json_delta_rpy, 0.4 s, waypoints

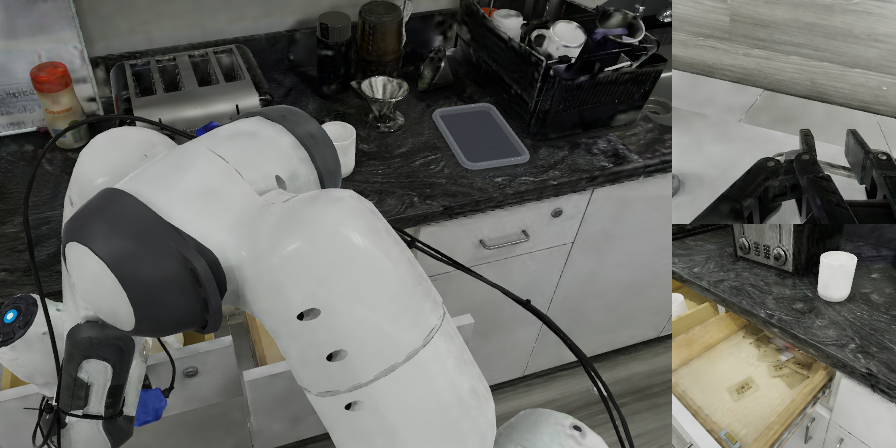R 454 331 -126, 11 -17 -98, -15 97 -18, 29. Camera -114 160 773, 70 -22 -68, -30 -95 0

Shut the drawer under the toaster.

{"arm": {"position": {"x": 0.4, "y": -1.0, "z": -0.5}, "rotation": {"roll": 0.1, "pitch": 0.0, "yaw": 0.0}}}
